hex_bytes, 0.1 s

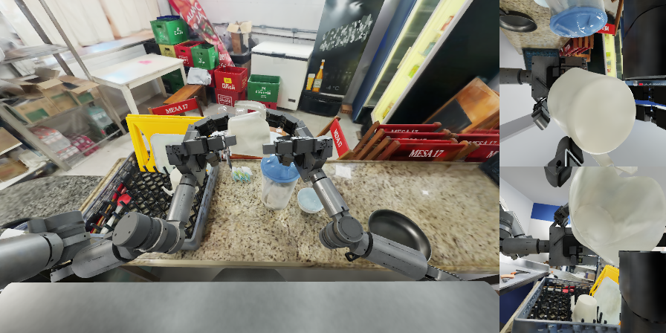R 46 307 375, -98 -6 -19, 19 -56 -81, 140, tips -102 -8 162, -197 -159 135, -175 -183 136, -51 -80 42, -35 -101 42. L -51 297 387, 98 -18 0, 9 49 87, 81, tips -105 33 154, -148 132 145, -125 151 147, -47 84 40, -28 103 41. Base. Camera 744, 0 73 68, 100 -1 0

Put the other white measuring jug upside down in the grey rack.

7F38117FB80080080000880C85E80D76A78B78475D7777758008008008008008007FC7EC804800800800929800800800800800800800800800800800800800800800800800800
